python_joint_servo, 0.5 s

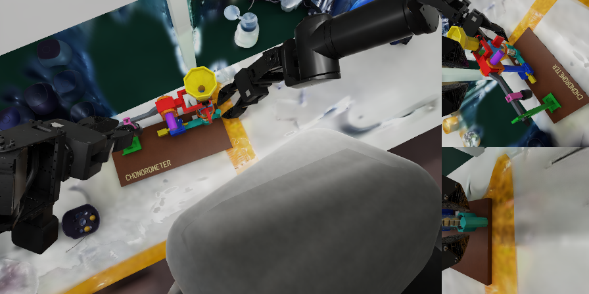R joints -101 -34 143 -97 115 -1 -17, 405 -65 59, 0 57 -82, -100 -1 0, 31. L joints -81 73 -57 -133 -26 -66 -63, 340 156 363, 38 -32 -87, 64 77 0, 21. Camera 145 34 873, 19 -7 -98, -34 -94 0
right.servo_j([-1.755, -0.587, 2.504, -1.688, 2.003, -0.019, -0.292])
right.gripper.move(0.031)
left.servo_j([-1.416, 1.266, -0.992, -2.315, -0.454, -1.151, -1.091])
left.gripper.move(0.021)

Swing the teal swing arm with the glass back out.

right.servo_j([-1.723, -0.562, 2.493, -1.660, 1.996, -0.016, -0.282])
right.gripper.move(0.032)
